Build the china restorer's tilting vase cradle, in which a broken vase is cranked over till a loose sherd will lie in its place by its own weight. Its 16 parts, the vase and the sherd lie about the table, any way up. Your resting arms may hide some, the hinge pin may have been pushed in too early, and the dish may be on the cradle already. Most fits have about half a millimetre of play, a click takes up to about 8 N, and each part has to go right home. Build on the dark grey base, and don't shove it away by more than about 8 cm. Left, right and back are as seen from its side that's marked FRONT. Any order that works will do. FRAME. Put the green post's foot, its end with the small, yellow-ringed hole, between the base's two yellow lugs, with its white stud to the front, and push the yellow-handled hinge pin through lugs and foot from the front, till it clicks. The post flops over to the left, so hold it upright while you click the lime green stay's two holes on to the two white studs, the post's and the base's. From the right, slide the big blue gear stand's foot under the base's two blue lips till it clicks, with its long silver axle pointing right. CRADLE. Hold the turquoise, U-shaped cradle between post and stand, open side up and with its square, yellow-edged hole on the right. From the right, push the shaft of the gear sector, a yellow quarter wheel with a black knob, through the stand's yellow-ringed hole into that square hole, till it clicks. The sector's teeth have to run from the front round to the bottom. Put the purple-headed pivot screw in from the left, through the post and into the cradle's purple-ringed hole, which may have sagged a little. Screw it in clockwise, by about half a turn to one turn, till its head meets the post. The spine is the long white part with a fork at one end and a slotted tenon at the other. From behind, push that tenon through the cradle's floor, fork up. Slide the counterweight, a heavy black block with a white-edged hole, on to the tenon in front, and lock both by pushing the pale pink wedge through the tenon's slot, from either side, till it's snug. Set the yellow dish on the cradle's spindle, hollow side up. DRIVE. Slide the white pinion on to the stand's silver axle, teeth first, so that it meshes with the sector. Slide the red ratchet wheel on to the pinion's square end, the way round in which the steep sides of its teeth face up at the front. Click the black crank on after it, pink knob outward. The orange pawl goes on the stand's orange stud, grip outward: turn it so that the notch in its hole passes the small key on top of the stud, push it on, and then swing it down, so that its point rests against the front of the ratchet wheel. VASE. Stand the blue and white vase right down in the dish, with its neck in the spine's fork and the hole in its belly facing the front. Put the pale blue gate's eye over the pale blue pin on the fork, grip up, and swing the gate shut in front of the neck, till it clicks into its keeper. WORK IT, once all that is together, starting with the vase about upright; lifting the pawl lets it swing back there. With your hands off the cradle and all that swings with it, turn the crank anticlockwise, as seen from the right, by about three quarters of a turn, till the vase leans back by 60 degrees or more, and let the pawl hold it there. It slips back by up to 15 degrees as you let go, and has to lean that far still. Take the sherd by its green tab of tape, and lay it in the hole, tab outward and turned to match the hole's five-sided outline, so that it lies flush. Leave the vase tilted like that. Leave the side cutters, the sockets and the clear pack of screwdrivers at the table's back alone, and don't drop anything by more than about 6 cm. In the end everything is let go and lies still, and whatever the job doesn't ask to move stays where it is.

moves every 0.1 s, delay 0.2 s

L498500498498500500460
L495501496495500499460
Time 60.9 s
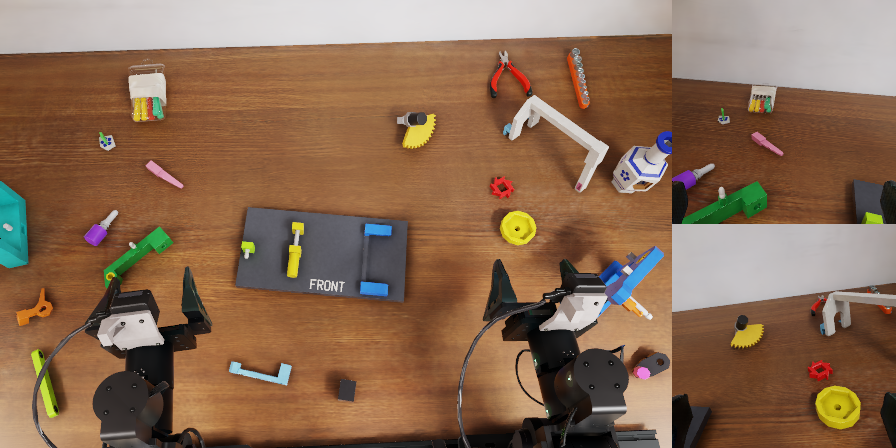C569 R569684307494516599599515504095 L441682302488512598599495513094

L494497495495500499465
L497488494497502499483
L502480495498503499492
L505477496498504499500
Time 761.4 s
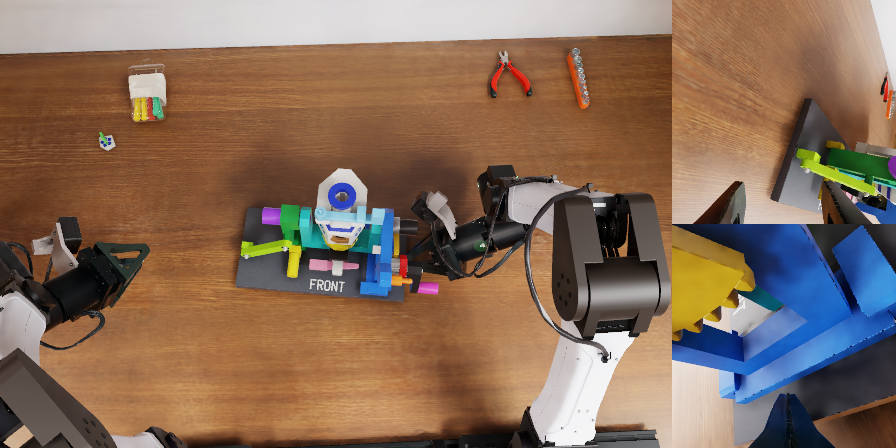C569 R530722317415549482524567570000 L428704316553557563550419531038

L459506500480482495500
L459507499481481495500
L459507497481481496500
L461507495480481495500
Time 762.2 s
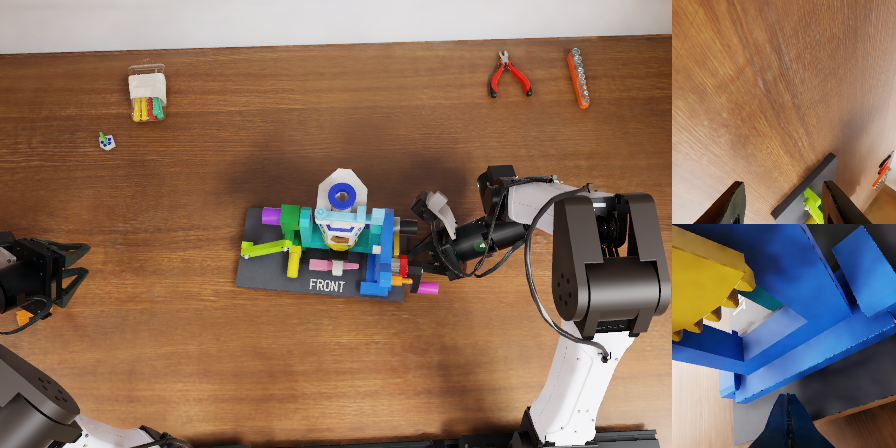C569 R530722317415549482524567570000 L406707315541573554521435573038

L462508486481480496500
L463508484480480496500
L464508482480480495500
L464509481480480495500
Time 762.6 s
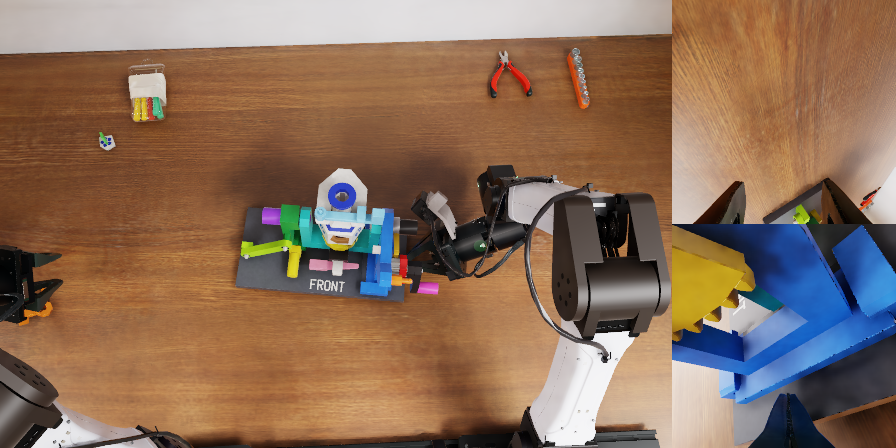C569 R530722317415549482524567570000 L396708311537580547503448586038

L465509479480480496500
L466509478480480496500
L467508476479480496500
L476507482484486498500
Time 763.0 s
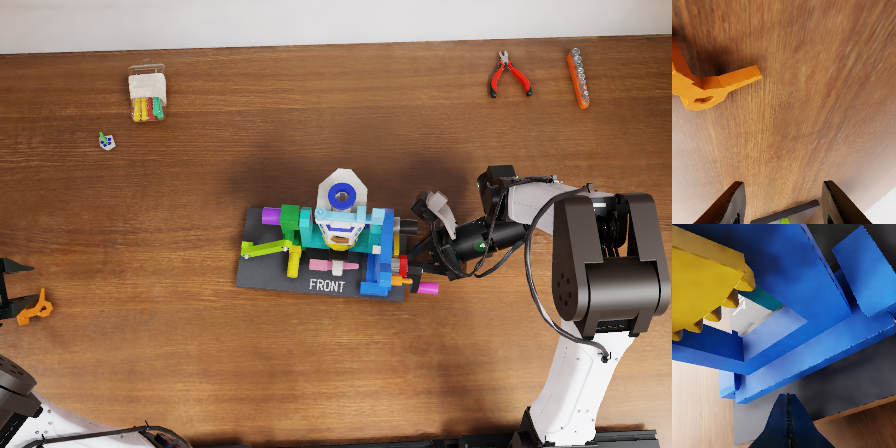C569 R530722317415549482524567570000 L386710306535585539482465592038

L478508483486487498500
L481507483486488498500
L480508482486487498500
L484507485489490499500
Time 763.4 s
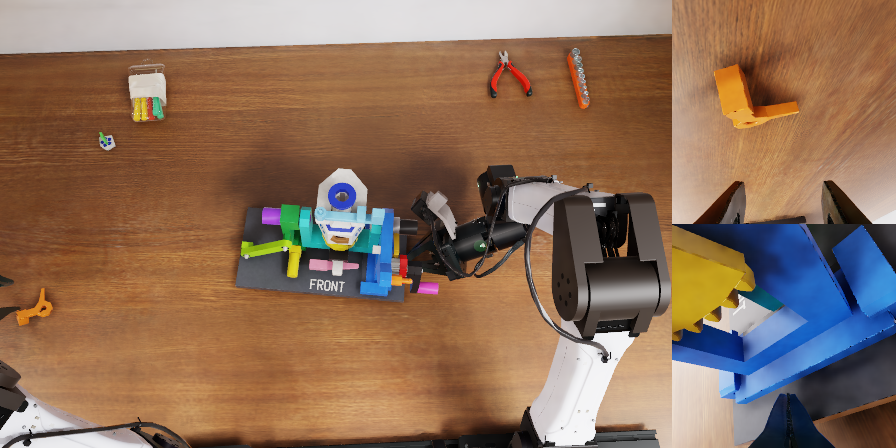C569 R530722317415549482524567570000 L380711301534589531468479593038

L488509488490492499500
L491510490491493499500
L492512490492493499500
L492512490492493499500
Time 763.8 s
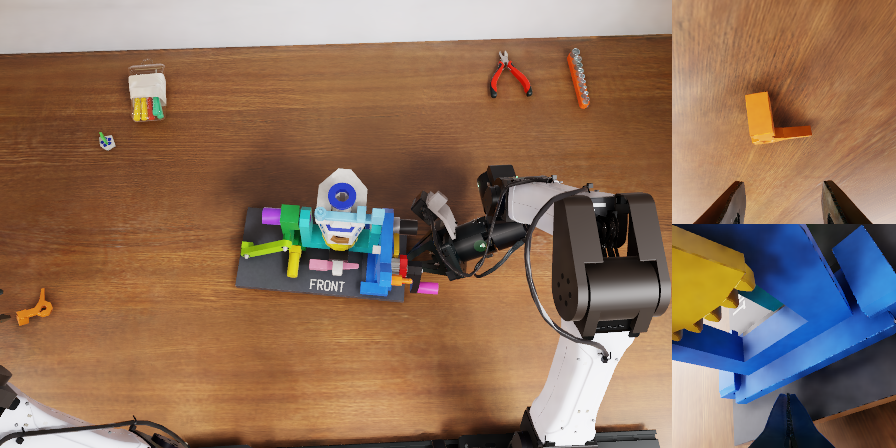C569 R530722317415549482524567570000 L377712298533590527460488591038

L492512490492494499500
L492514490492494499500
L492512491493495500500
L492509493494496500500
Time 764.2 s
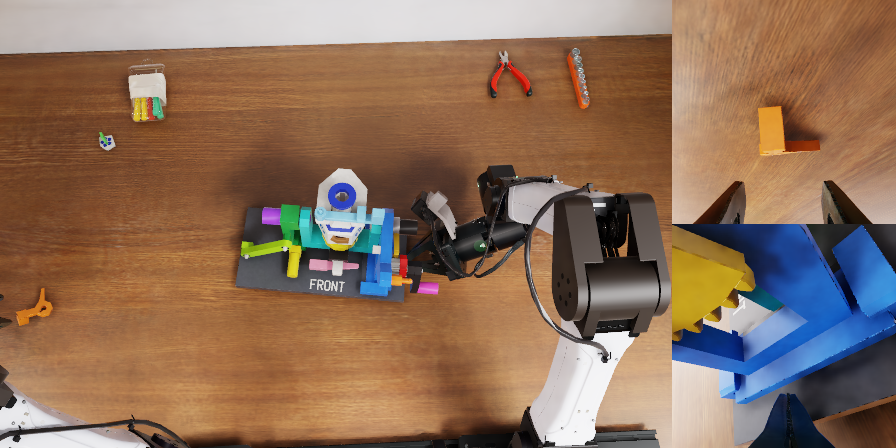C569 R530722317415549482524567570000 L376715296534591524456493589038

L493506494495497500500
L493506495496497501500
L493505495497498501500
L493504495497498501500
